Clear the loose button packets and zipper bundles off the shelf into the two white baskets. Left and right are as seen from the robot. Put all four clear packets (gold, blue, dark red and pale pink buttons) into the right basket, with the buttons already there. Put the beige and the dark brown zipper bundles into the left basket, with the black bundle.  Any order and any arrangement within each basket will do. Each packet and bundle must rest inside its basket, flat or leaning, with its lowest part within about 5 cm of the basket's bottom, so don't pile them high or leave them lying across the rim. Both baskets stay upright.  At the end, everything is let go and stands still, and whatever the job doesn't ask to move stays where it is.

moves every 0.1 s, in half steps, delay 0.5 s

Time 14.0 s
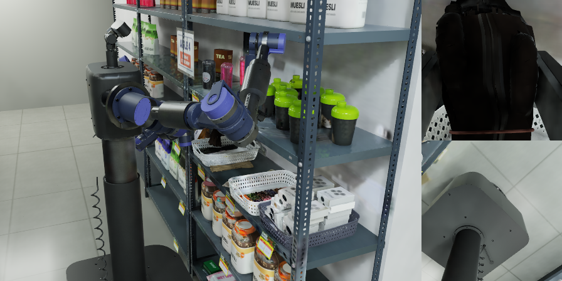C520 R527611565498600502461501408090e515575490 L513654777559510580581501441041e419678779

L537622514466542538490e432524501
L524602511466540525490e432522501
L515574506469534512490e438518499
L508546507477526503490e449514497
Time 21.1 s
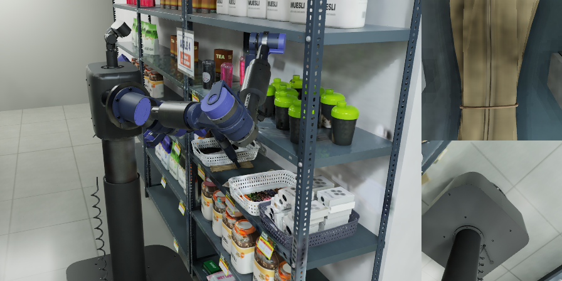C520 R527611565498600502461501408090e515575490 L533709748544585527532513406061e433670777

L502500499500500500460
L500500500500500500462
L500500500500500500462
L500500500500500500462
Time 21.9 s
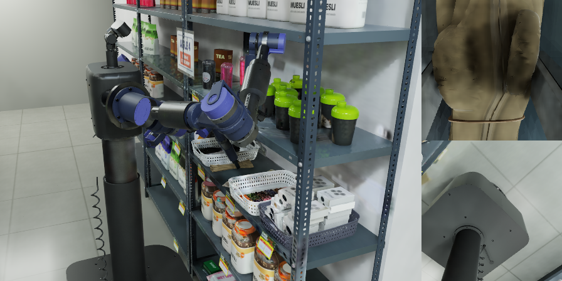C520 R527611565498600502461501408090e515575490 L534711748543587526531513406040e434669777

L488404479508498468490
L485404478506496467490
L486402476506496467490
L484404474505494468490
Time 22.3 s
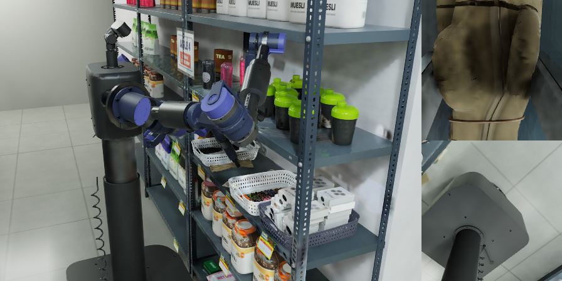C520 R527611565498600502461501408090e515575490 L533705746549583528532513406040e433670777

L486402476504494466490
L486402476505496465490e514492492
L486404476506496467490e518488491
L487402474505494468490
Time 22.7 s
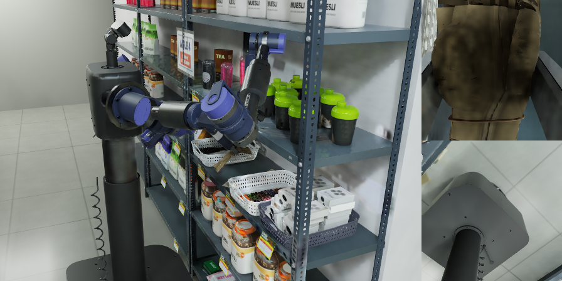C520 R527611565498600502461501408090e515575490 L531685742567567533537509407040e431671777

L492442486503496482490
L498484494
hold
hold
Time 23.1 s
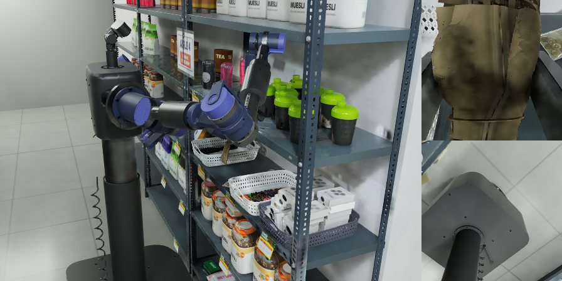C520 R527611565498600502461501408090e515575490 L527665737579547538542503409040e432670774

hold
hold
L498500522500492497490e494504502
L489500578504474492490e481512508
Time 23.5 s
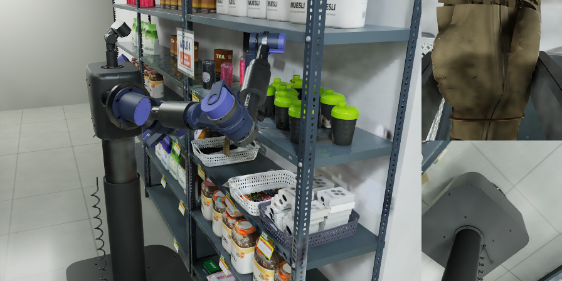C520 R527611565498600502461501408090e515575490 L526657735582540540544500410039e434669772

L472500638510452487490e467522514
L450502671516440485490e457526517
L431500666519440482490e453528518
L427498633517450483490e458524515
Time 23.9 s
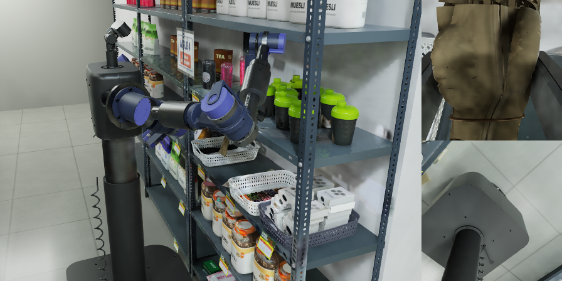C520 R527611565498600502461501408090e515575490 L526656736582539541545500411039e433670773

L447498581512468490490e472514510
L478500530505486496490e490506503
L497500505
hold
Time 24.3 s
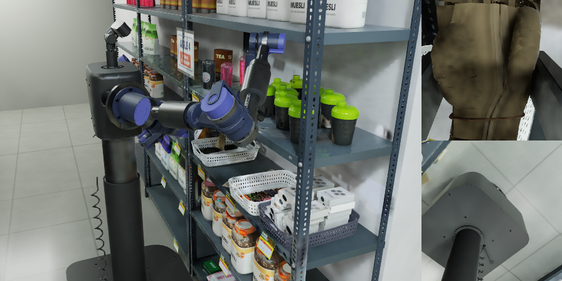C520 R527611565498600502461501408090e515575490 L517656768563525574576500435039e427674775

hold
hold
hold
L507512505498504507490e493504503
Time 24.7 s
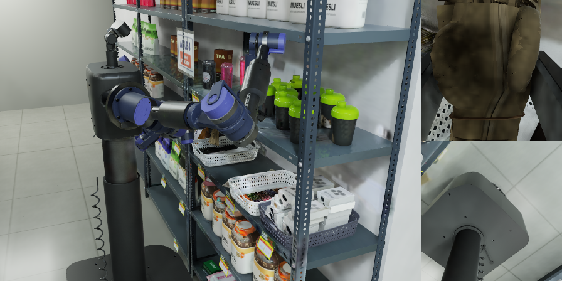C520 R527611565498600502461501408090e515575490 L510656779552518584585500447039e423676777

L518542516491512520490e475512504
L530576527482522535490e454522504
L532604533477530544490e436528503
L528616534471536541490e423530503
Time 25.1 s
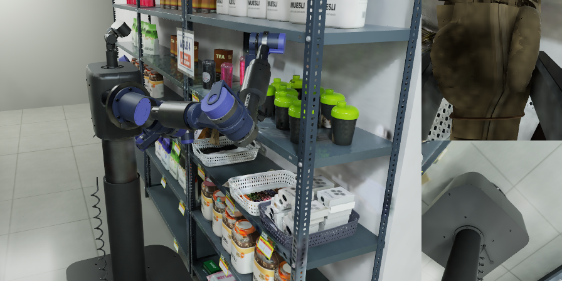C520 R527611565498600502461501408090e515575490 L510656779552518584585500447039e422677777

L519612536469538532490e416530504
L510594535472538523490e414526502
L502568534476532512490e422520499
L495544532481522502490e436514497
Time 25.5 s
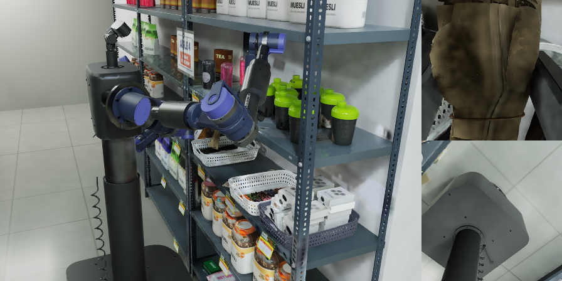C520 R527611565498600502461501408090e515575490 L516670784557539572574513434039e414680778

L493522521489512499490e459508500
L496508508497504500490e484502500
hold
hold
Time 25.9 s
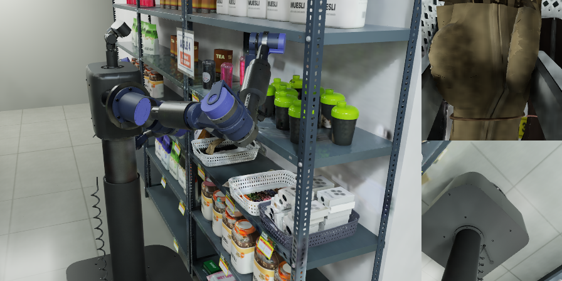C520 R527611565498600502461501408090e515575490 L519689792564562546551510415039e399685778

hold
hold
L504512499498500501490
L509524498498500504490
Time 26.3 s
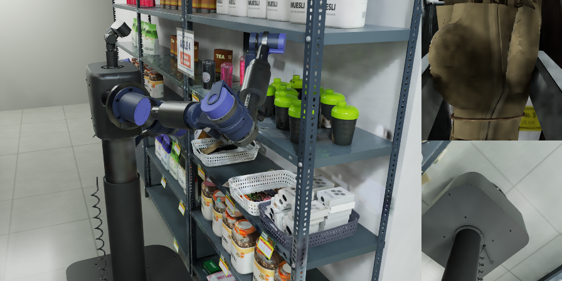C520 R527611565498600502461501408090e515575490 L518693794566564539547506412039e392686778

L512526498498500504490
L512526498498500504490
L507522499
L509520498497500503490
L512524498497500503490
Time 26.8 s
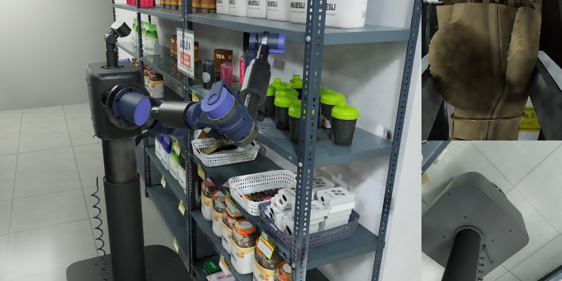C520 R527611565498600502461501408090e515575490 L519695794566565539546506412039e393686778

L512526498498500504490
L509526498498500504490
L509520498
L507514499500500503490
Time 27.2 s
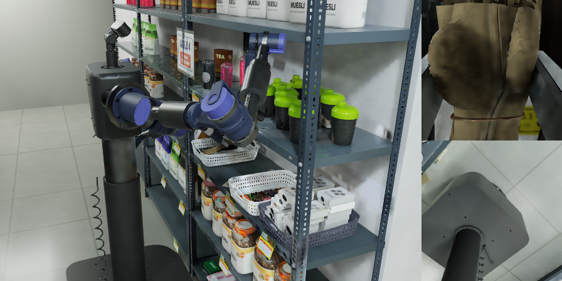C520 R527611565498600502461501408090e515575490 L521700794564567538546506411039e394686778

L504512499
L503506500498500501524
L500502500498500501524
L500500500500500500518
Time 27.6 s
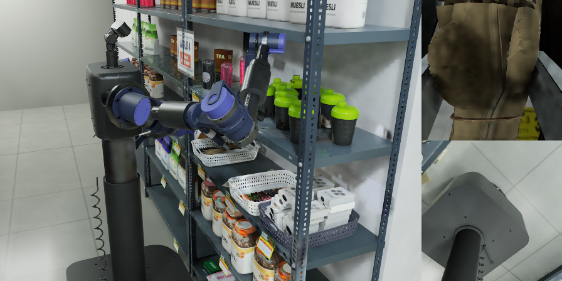C520 R527611565498600502461501408090e515575490 L523705793563569537546506411039e396686778

hold
hold
hold
L500488497
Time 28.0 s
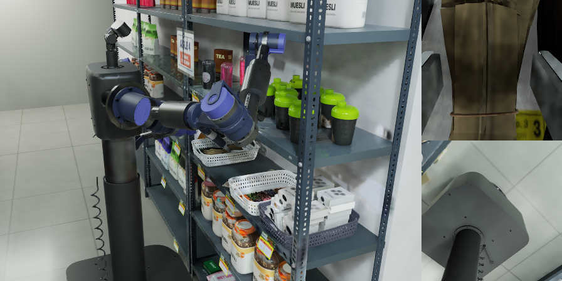C520 R527611565498600502461501408090e515575490 L524706793562570536546506411062e396686778

L499476496502500496500
L498450491504500489500
L496432485506500485500
L494428477505502483515
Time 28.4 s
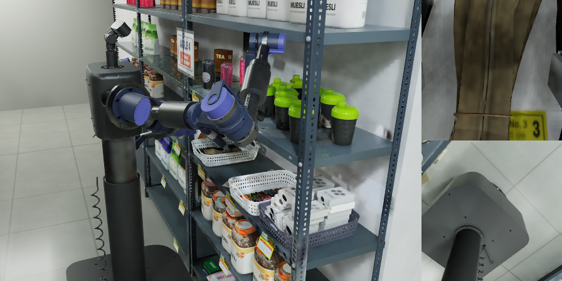C520 R527611565498600502461501408090e515575490 L524706793562570536546506411062e396686778

L491432469503504482515
L488432466504504479518
L488432466504504479514
L494462479503502488500e485502504
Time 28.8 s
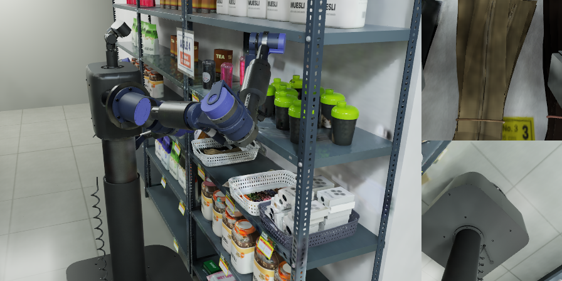C520 R527611565498600502461501408090e515575490 L524696791566564538546505411062e395686777

L498492494e496500508
hold
hold
hold
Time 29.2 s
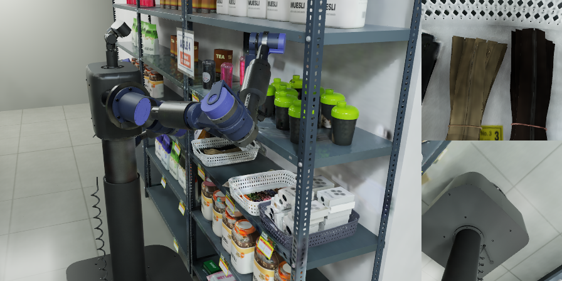C520 R527611565498600502461501408090e515575490 L522682785576553538544501410090e392687775

hold
L508502491500504500500e505500503
L527508470500514503500e516496507
L552516443501524504500e534494514
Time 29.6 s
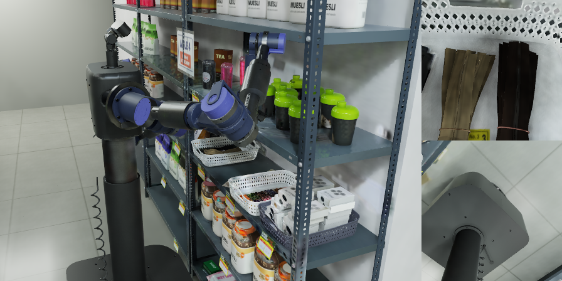C520 R527611565498600502461501408090e515575490 L522680783577552537544500410090e392687776

L574522417504534505500e549490520
L588530399505542506500e560484524
L590532389502546506500e570480526
L589532387502548506500e575474530
L586532393501546504500e579468531
L580528402498542504500e579464531
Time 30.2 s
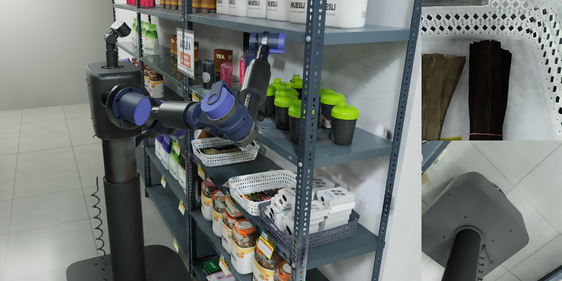C520 R527611565498600502461501408090e515575490 L531684772581554525528503404090e397685778

L574522420498538504500e578460530
L569512439498534501500e572458529
L562506456496526501500e564458528
L554500472494520499500e556460525
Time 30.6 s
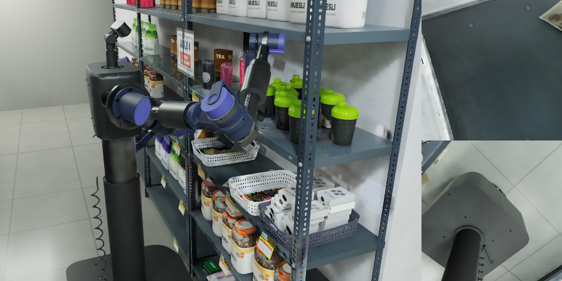C520 R527611565498600502461501408090e515575490 L550692748582557497493505400090e411680784

L547496485496516498500e543466519
L535494495497510500500e531474513
L520494497e519484508
L509496498e508494504
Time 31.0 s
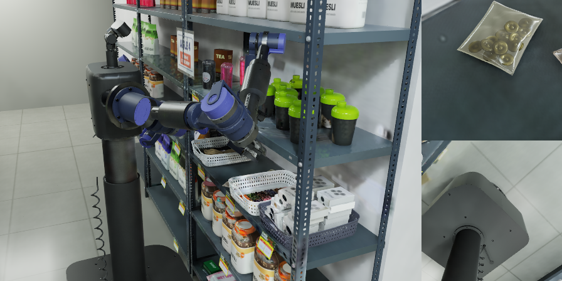C520 R527611565498600502461501408090e515575490 L564696734577559476469503405090e426672790

hold
hold
hold
hold
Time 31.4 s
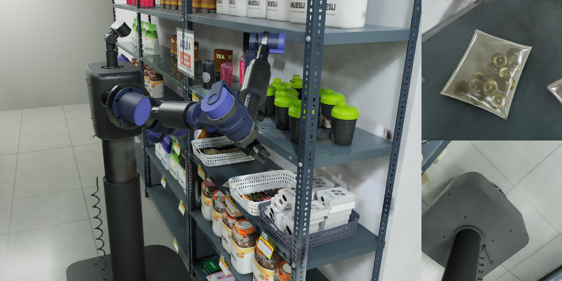C520 R527611565498600502461501408090e515575490 L571695732576557468461501408090e433667793

L507510497500506500493
L515518493500510500493
L518518493501512502500
L518518493501512502500
L521518494501512502500
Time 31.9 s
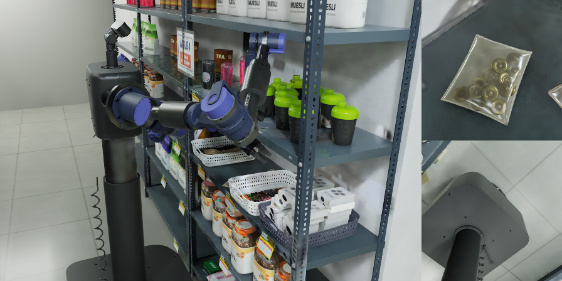C520 R527611565498600502461501408090e515575490 L571695732575558468461501408090e435666793

L515514493500508500500
L513514494500508500494
L513520494501510502494
L516522495503508503500
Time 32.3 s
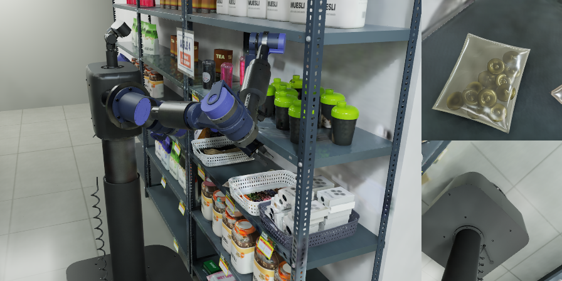C520 R527611565498600502461501408090e515575490 L575699730572558462453501412085e438663794

L517520492501508502500
L515520490501510502500
L515520493500508503500
L510518497501504504500
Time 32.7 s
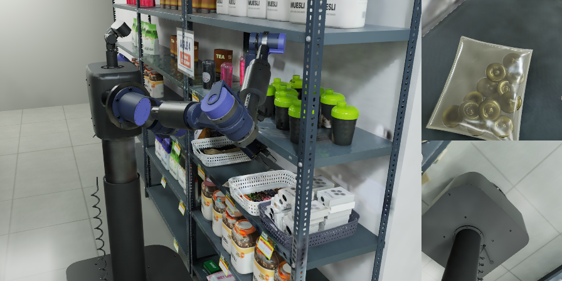C520 R527611565498600502461501408090e515575490 L577703729569559458447502416080e442659794

L504520499
L502514499
L500508500
L500506500501500502500
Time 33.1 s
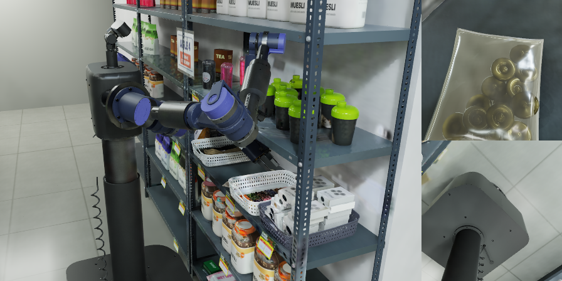C520 R527611565498600502461501408090e515575490 L581708728565561454441502419080e446656792

L500506500
L500504500501500502460
L500502500500500500460
L500502500502502499460
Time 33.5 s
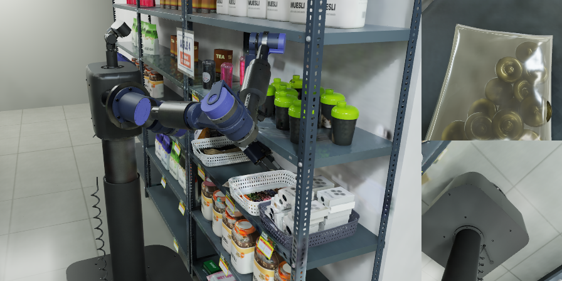C520 R527611565498600502461501408090e515575490 L582710728564562454441502419080e448654791

L500500500502502499460
L498502501501500502460
L500500500500500500460
L501488502497500497490
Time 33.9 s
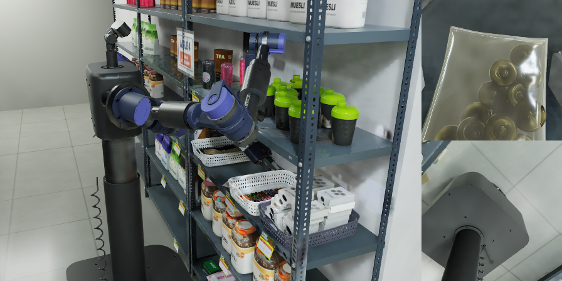C520 R527611565498600502461501408090e515575490 L582710727564562454441501419060e448654790

L500476503495500494490
L501448489491496489490
L504426476489492483490
L504420461489490483490
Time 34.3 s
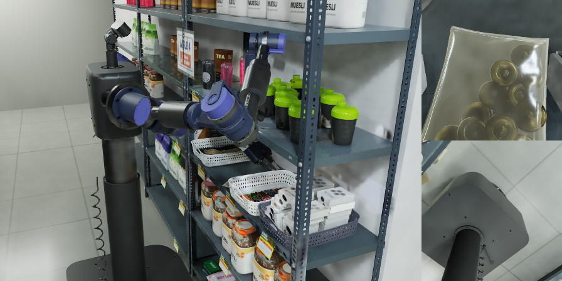C520 R527611565498600502461501408090e515575490 L582710727564562454441502420060e448654791

L504424453489486486490
L504424448490486485490
L503426446490488485490
L502456468495494491490
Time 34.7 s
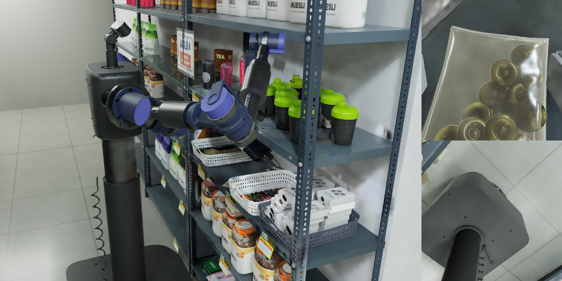C520 R527611565498600502461501408090e515575490 L582701726570554453443502418060e445657791

L500488490
hold
hold
hold
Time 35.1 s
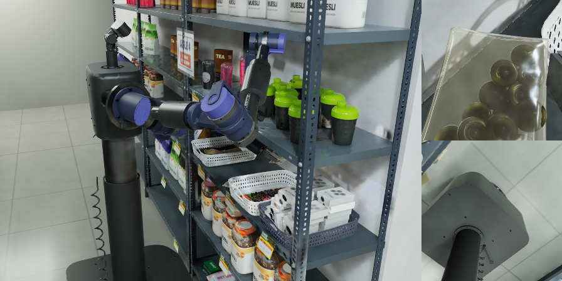C520 R527611565498600502461501408090e515575490 L583685716579543457452500412060e442662786

hold
L495506437501508504490e518490475
L476518307504526512490e554460423
L452520223510540515490e575434386
L453506276510534510490e559438401
L478498402504514505490e525470454
L498496481
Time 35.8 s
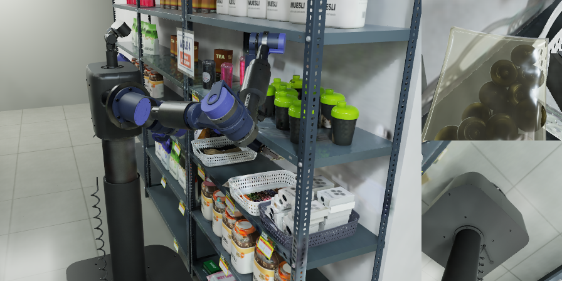C520 R527611565498600502461501408090e515575490 L583685711579543456451501413060e444661778

hold
hold
hold
L500512497503500503490
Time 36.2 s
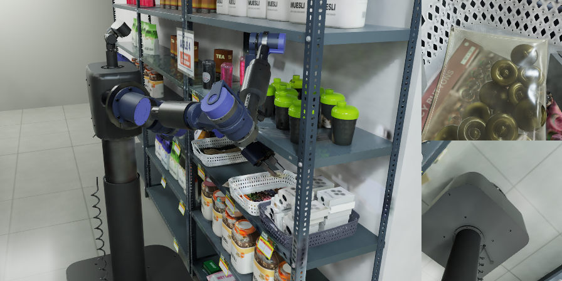C520 R527611565498600502461501408090e515575490 L575686668565551443433501425060e452653765

L501522492505500506490
L502526493505500506490
L501524489507500505490
L501528489508500507490e520472489
L501526489505500506490e521470491
L503512495
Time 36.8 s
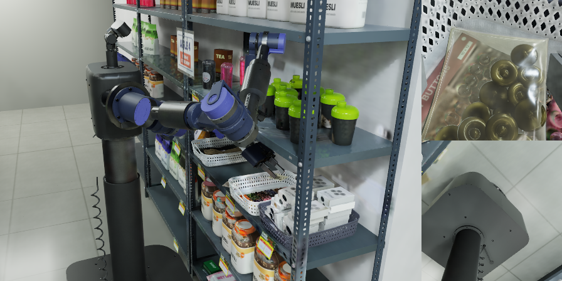C520 R527611565498600502461501408090e515575490 L576690669564554445434500425060e454651763

L502514496503500503490
L501524494504502505490
L501526492505502506490
L501526492505500506490e512476480
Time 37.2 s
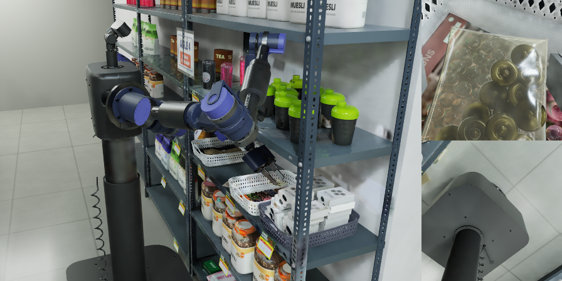C520 R527611565498600502461501408090e515575490 L575695666561559447434501425060e456648759

L501524489504500505490e512474480
L501526492505500503490
L501514494
L501508494
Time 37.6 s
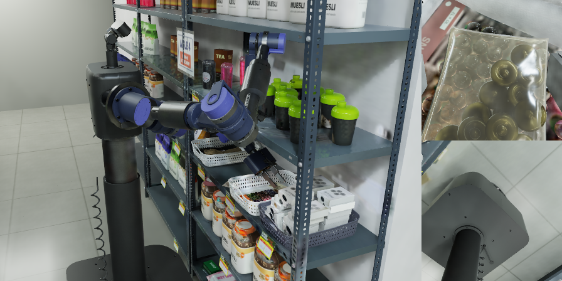C520 R527611565498600502461501408090e515575490 L576700666559562448434500425060e458644756

L500510497501500502490
L499506498501500502525e506488498
L500500500500500500525e507490505
L500500500500500500518
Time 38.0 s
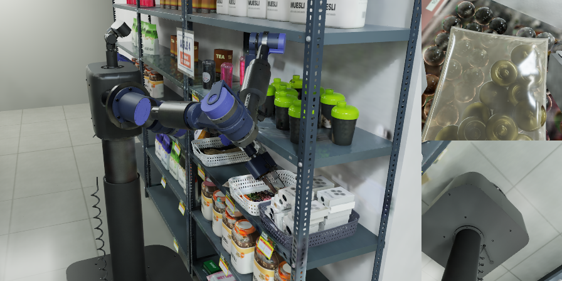C520 R527611565498600502461501408090e515575490 L576705664557566450434501425060e459641752

hold
hold
hold
L499488498499500498500
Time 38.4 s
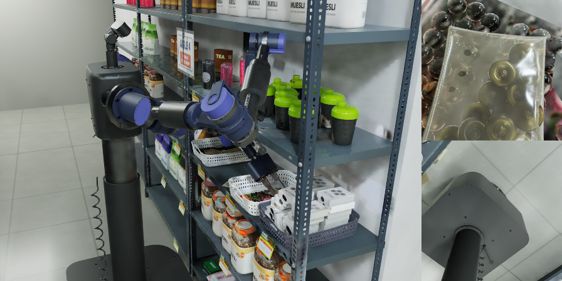C520 R527611565498600502461501408090e515575490 L576706663556566450433501425084e460640751

L499476498497500497500
L490444498490498488500
L485414497484494480500
L477422500483490475506
L472434497482486474506e449570533
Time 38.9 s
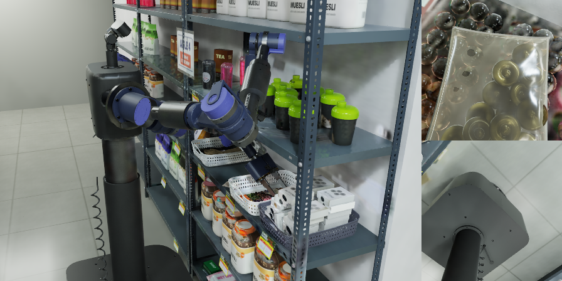C520 R527611565498600502461501408090e515575490 L576705663556566450434500425084e460641754

L479470496490492485500e468542515
L493496501
hold
hold
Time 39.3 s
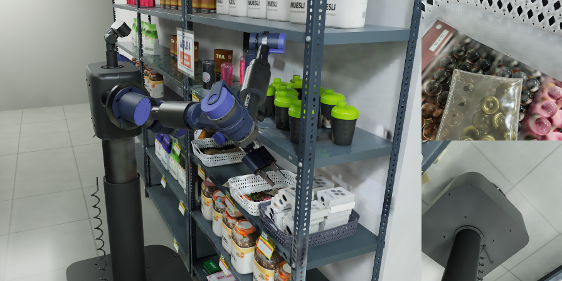C520 R527611565498600502461501408090e515575490 L574689662567552447438500422088e457646762

hold
hold
L491500495e495506497
L465504485503502503500e478524492
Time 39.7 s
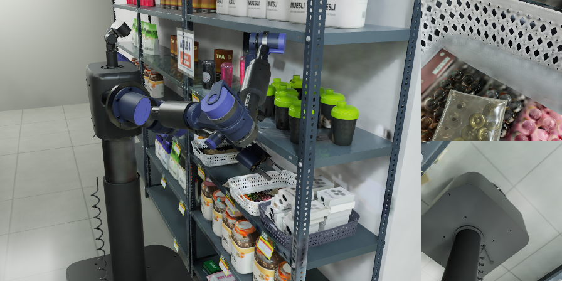C520 R527611565498600502461501408090e515575490 L570686661572545447440500420090e452653765

L433506477502504506500e456546487
L408506481503506507500e432566483
L395502500503506507500e410578477
L392498528503502510500e393582473
L396502566504498512500e381578470
L401508597507496512500e373568466
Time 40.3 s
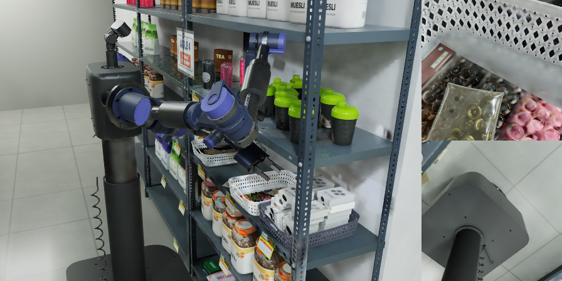C520 R527611565498600502461501408090e515575490 L564686659570547447439501420090e446659764

L404522623510494515500e373556466
L408532631508492517500e380542468
L415538624507490515500e393530473
L429534600506492513500e418518478
